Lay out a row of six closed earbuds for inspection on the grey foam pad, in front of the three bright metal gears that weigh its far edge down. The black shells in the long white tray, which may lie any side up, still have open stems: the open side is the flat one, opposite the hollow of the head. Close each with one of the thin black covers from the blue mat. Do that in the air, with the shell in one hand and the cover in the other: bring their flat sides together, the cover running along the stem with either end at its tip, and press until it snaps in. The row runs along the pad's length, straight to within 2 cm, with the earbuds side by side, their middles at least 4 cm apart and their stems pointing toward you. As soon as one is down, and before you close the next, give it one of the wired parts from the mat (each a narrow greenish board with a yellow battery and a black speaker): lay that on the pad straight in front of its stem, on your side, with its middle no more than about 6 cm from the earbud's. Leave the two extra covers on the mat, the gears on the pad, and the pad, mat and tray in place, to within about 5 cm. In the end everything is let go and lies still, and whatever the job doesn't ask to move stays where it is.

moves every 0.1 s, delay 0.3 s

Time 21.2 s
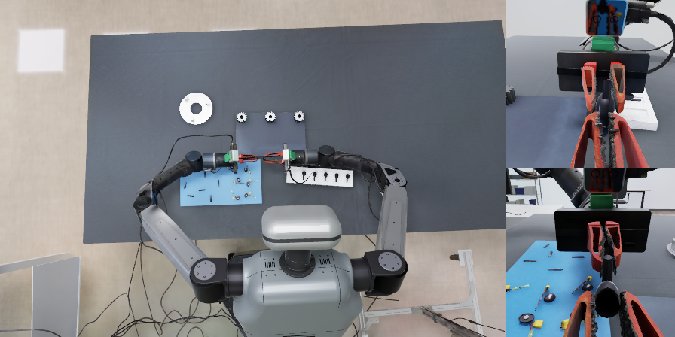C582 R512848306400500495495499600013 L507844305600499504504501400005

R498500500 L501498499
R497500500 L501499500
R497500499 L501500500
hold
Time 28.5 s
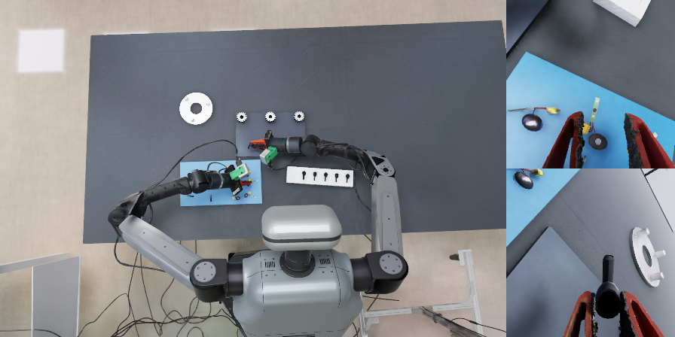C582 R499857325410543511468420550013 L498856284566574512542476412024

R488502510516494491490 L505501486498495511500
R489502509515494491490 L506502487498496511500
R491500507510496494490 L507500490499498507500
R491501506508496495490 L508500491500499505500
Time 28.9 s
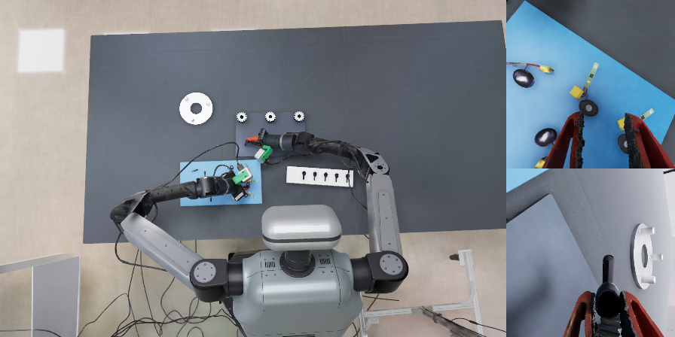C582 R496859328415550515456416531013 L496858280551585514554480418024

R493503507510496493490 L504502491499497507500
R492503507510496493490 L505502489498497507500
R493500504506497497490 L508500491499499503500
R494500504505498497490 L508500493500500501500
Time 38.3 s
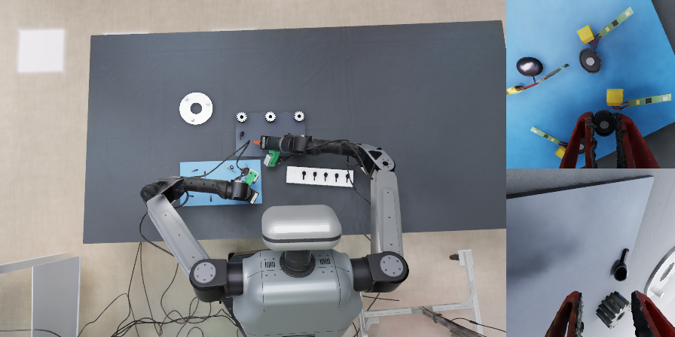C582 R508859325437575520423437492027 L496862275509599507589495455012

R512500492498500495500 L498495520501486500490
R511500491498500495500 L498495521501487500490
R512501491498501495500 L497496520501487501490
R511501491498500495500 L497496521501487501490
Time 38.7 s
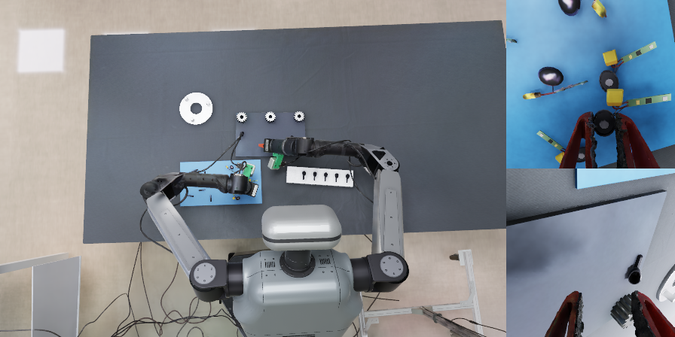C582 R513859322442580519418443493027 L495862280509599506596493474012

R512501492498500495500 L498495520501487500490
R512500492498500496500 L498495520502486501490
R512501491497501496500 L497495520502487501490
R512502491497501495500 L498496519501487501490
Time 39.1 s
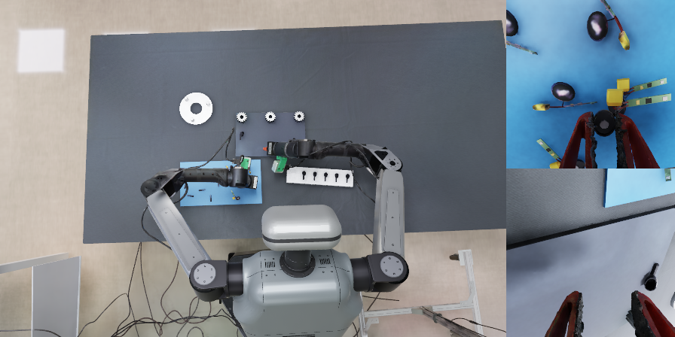C582 R518860319449584517414449495027 L495862285508600505599493493012

R511501491498500495500 L497496520501487501490
R511501491498500495500 L498495520501487500490
R512501491498500495500 L498495519502487500490
R512501491498501495500 L497495519502487501490
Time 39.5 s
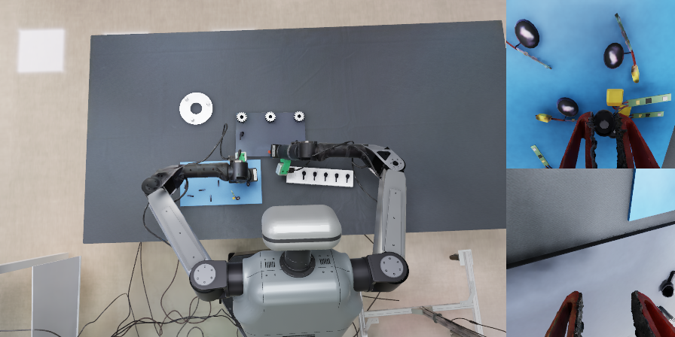C582 R523860315455588515411455497027 L494862290506600504599494513012

R511501491498501495500 L497495519501487501490
R511501491497500495500 L498495520501487501490
R511501491497500496500 L498495520502487501490
R511501492498500496500 L498495519502487501490
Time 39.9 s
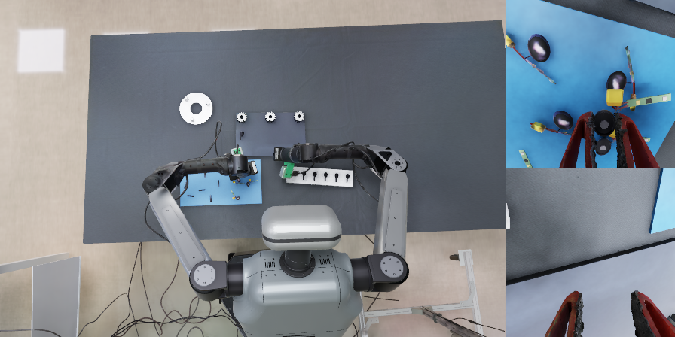C582 R528861312462592513408462499027 L494862294505600503594494532012

R512502491498501495500 L498495519501487501490
R512501490498501495500 L497495520501487501490
R511501490498500495500 L497495520502487501490
R511502490498500495500 L497495519502486502490
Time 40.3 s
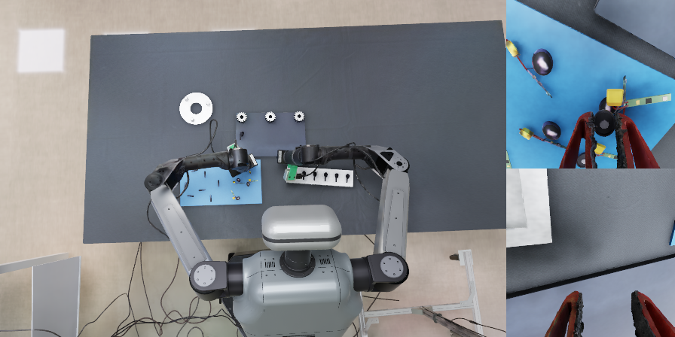C582 R533861309469594511405468501027 L494862299504600502586495550012

R511502491498500495500 L498495519501487502490
R512502490497500495500 L499496519501488501490
R512502490497501495500 L498496519502487501490
R511502490498501495500 L497497519502486502490
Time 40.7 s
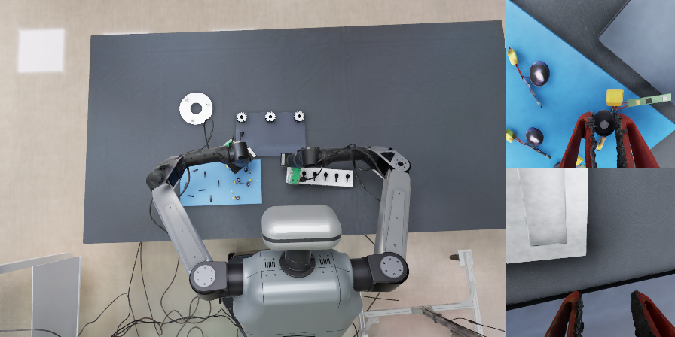C582 R538861305477597509403476502027 L493862305503600501573497568012

R511502489498500496500 L497497519502487502490
R506502492498500498500 L498496514502493501490
R507502494498501497500 L498496511502495501490
R508502492498501496500 L497496511502494501490
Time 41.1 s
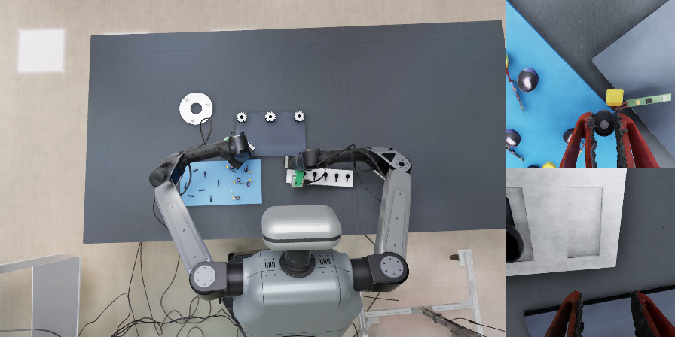C582 R542861303483598507402482503027 L493863309502600500559499581012

R506502492498500497500 L497496511502496501490
R506502492498500497500 L498496510502497501490
R507503492498500497500 L498496509502497501490
R507503491497500497500 L498495508502498501490
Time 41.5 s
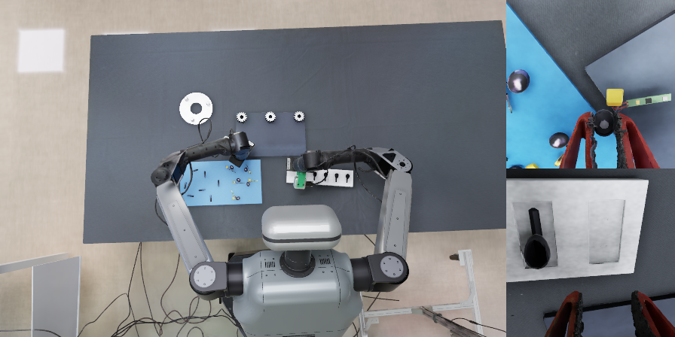C582 R545861301487599507401486504027 L493863311502600500554500584012

R505503493498500498500 L497495508503499501490
R503503494 L497495509503498501490
R504503494498500499500 L497496509502497501490
R505503494 L497497510502497501490
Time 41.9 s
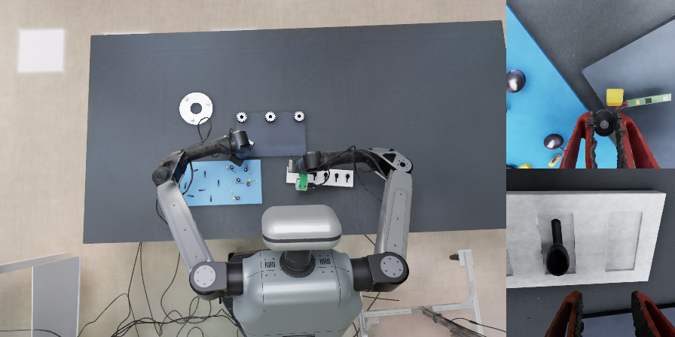C582 R548861299491599505401491505027 L493864311501600499551500586012

R504503495498500498500 L498496510502496501490
R503503495 L498497509502496501490
R502503494499500498500 L498497509502497501490
R502503494 L497497509502497502490
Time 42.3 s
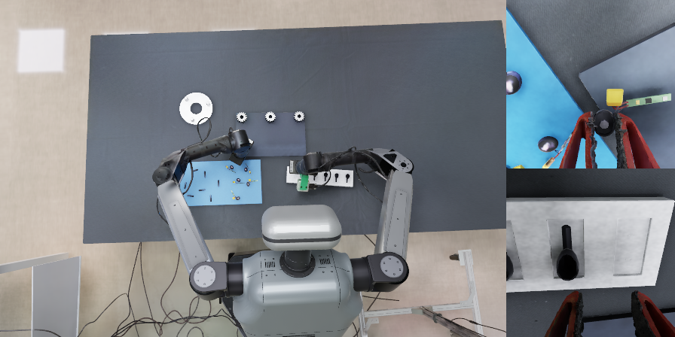C582 R549862298492600504400492505027 L493864312501600499547500588012

R502502494498500499500 L497497508502496502490
R502502494 L498498508502497501490
R502502495499500499500 L497498508502497501490
R502502496 L496497507502498501490
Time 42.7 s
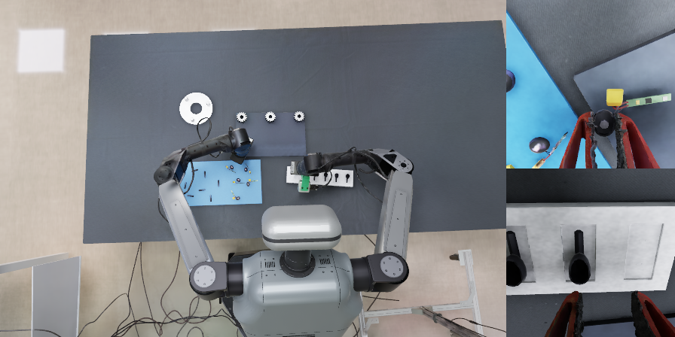C582 R550862298495600504400494506027 L493865314501600499542501591012

R502503495498500499500 L497498506502498501490
R502503495 L497498507502498501490
R502503495 L497498506
R503503495499500499500 L498499506
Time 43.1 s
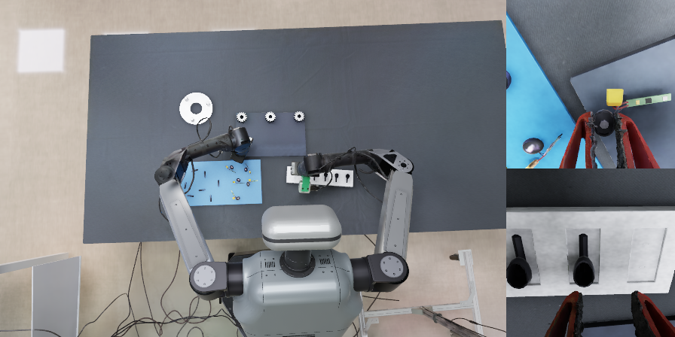C582 R551862297496600503400496506027 L493865314501600499539501592012

R503503495499500498500 L498500506
R502503495 L498499505
R501502495 L497499505
R501502494498500499500 L497500506
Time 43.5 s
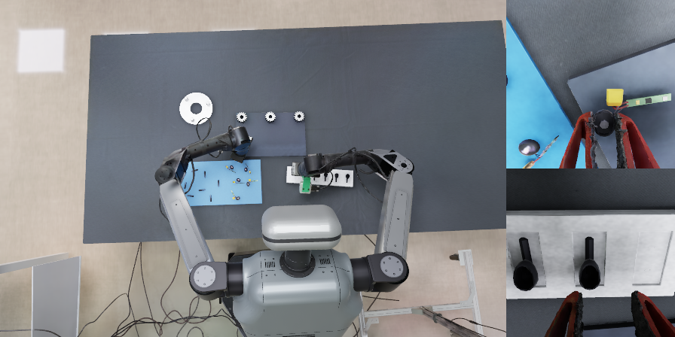C582 R552862296497600503400497506027 L493866315501600499538501593012

R502503495 L497500506
R501503495 L497499505
R502503495499500499500 L497499506
R502503496 L497499506
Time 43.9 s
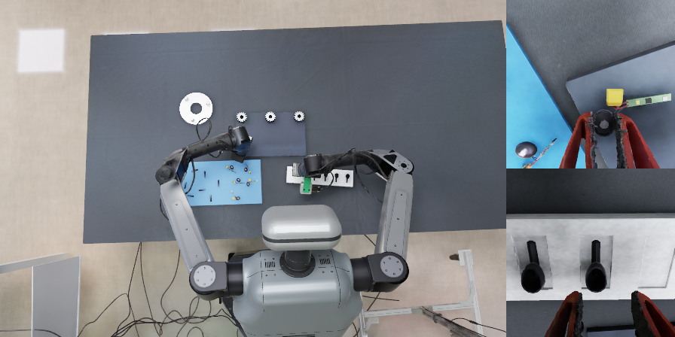C582 R553862296498600503400498506027 L493866315501600498537501593012

R501503496 L497499505
R500502497 L497498505
R500502497 L497497505
R500502497 L497497505
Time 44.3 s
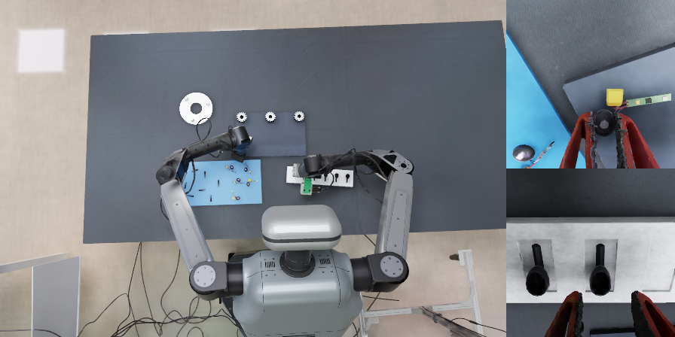C582 R554862295499600502400499506027 L493867315501600498537501593012

R500502497 L497497505
R500502497 L498497504
L498498503
L499498502
L499498502
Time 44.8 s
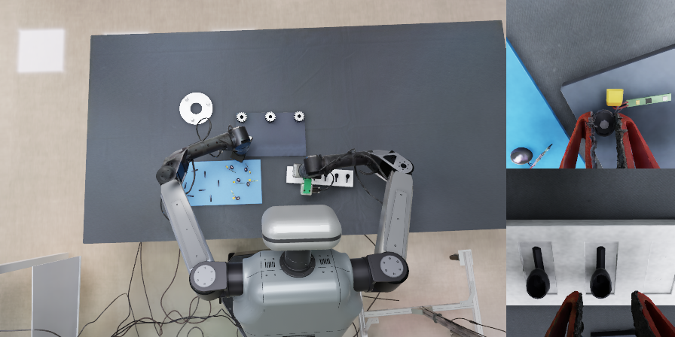C582 R554863295499600502400499506027 L492867316500600499537500593012

hold
hold
hold
hold
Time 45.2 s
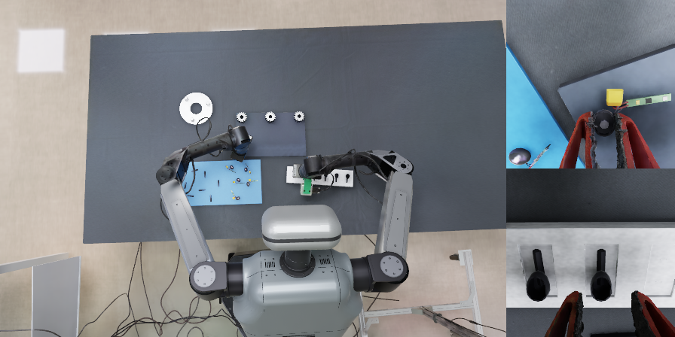C582 R554863294499600502400499506027 L492867316500600500538500593012

L500500500500499500514
L500500500500499500511
L500500500500500500507
hold
L500498500
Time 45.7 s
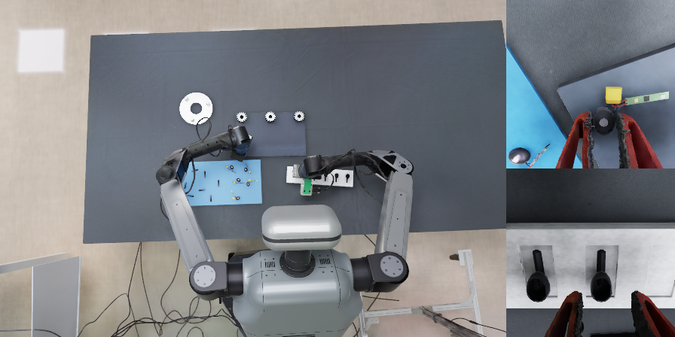C582 R554863294499600502400499506027 L492867317500600500538500593022

L500497500
L500493500
L500489499
L500486499
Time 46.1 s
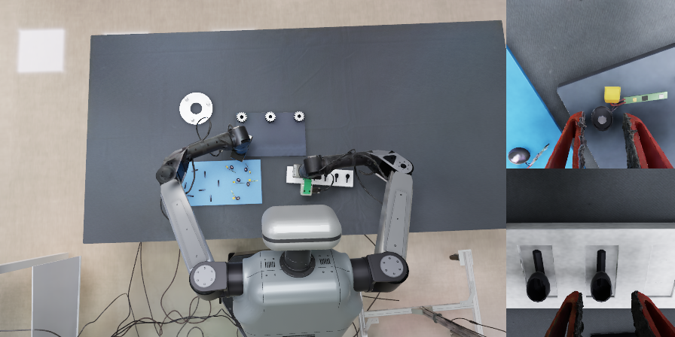C582 R554863294499600502400499506027 L492866317500600501538499593022

L499486500
L498491500
L499497500
L499500498
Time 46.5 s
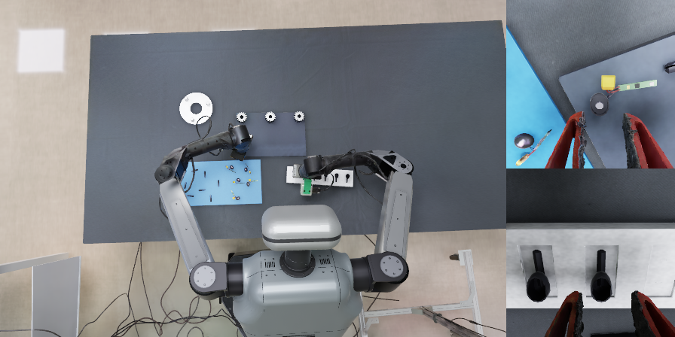C582 R554863294499600502400499506027 L493862317500600501538499593022

L499500498
L499500498
L499500498
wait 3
L498501498500502500500
L494502494500506500500
L488504489500513501500
L482506483500518501500
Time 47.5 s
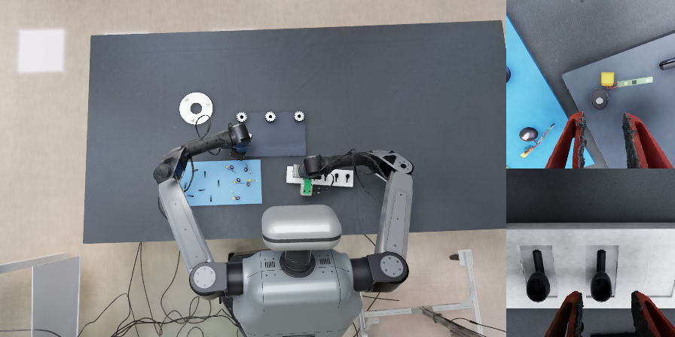C582 R554863294499600502400499506027 L492860317500600501538499593022

L478508476499522500500
L474508471499525500500
L471508468500527501500
L470507465500528501500
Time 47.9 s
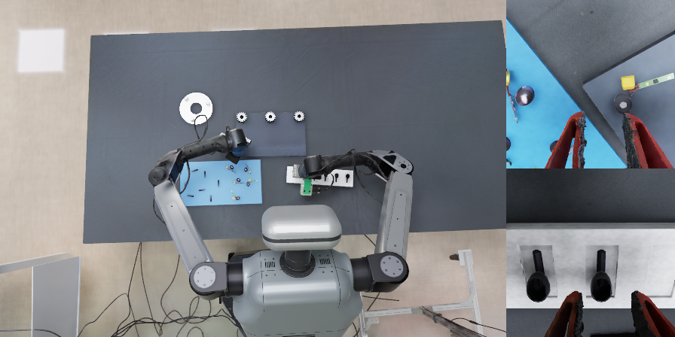C582 R554863294499600502400499506027 L488861311500600501561499579022

L471505464499528500500
L472504464499527500500
L475502466499526500500
L479501468499523500500
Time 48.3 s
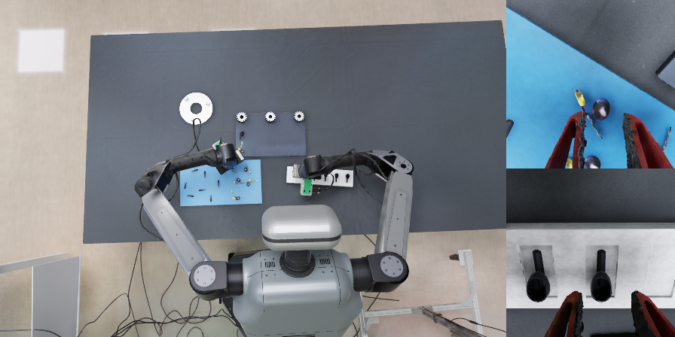C582 R554863294499600502400499506027 L477863296500600501591499541022

L483501474500518500500
L486501479500514500500
L491501486499508501500
L496501494
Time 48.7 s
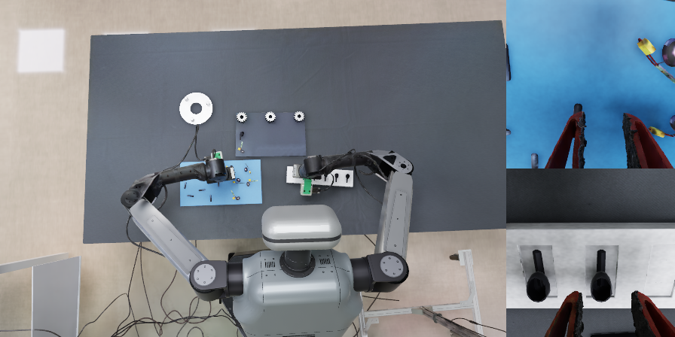C582 R554863294499600502400499506027 L471862286501600501599499512022

L500501498
hold
hold
hold
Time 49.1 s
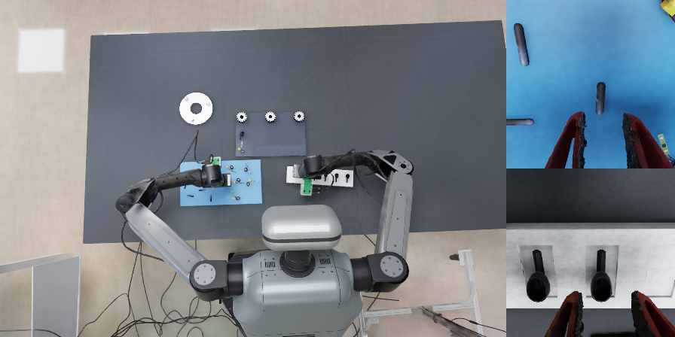C582 R554863294499600502400499506027 L468863283500600500600500505022

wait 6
R500501500 L500502500
R501502500 L499503500
R501503500 L499504501
R501503501 L499504502
R501503502 L499504502
R501503502 L498504502
R501503502 L498505502
R502503502500501499500 L499505502
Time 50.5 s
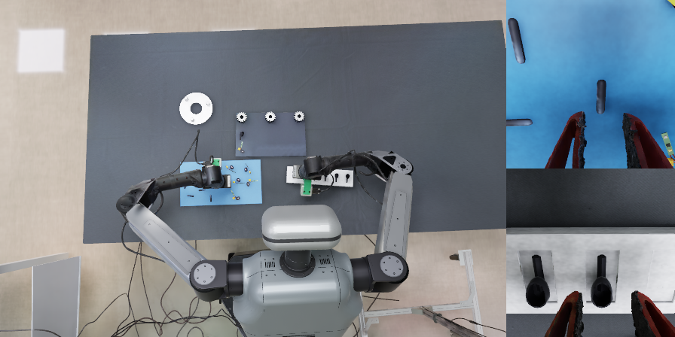C582 R554864294499600501400499506027 L468864282500600500600500504022

R502504502 L499505502
R501504502 L499504502
R501503502 L499503502
R501502503 L499503502
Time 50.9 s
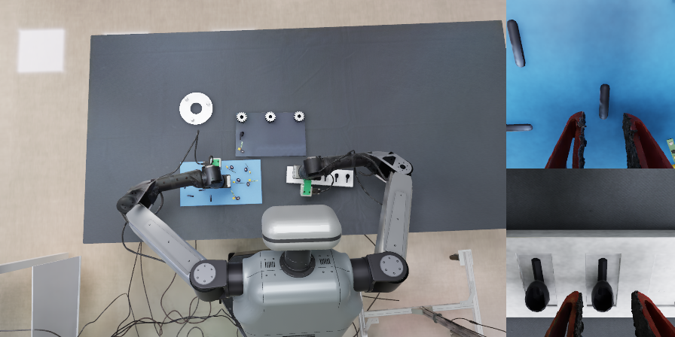C582 R554864294500600501400500506027 L468865282500600500600500504022

R501503503 L499504502
R501502502 L499503502
R501502501 L499503502
R500503501 L499504502
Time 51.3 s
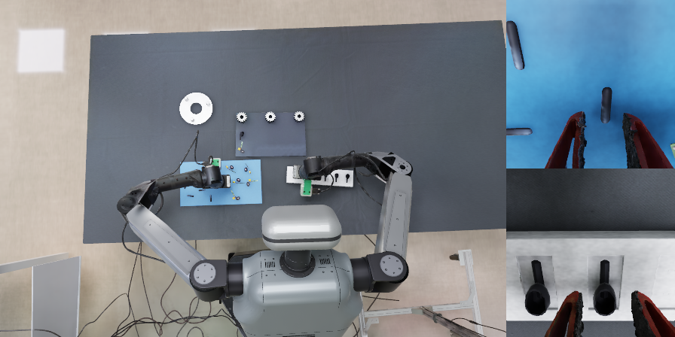C582 R554865294500600501400500506027 L467866282500600500600500504022

R500503501 L499504502
R500502501 L500503502
R500502502 L500504502
R500502502 L500503502
